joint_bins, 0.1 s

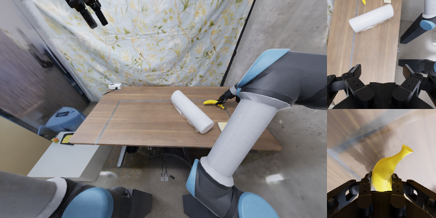R joints -216 -51 86 -123 -65 83, 688 -452 47, 21 37 -90, -87 50 0, 33. L joints -189 -88 50 -57 -107 75, 451 240 609, 3 -31 -95, -100 -9 0, 85. Camera 37 15 630, 69 3 -72, 3 -100 -2

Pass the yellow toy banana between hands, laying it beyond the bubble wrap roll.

128 128 128 127 128 128 0 128 128 128 128 128 128 255
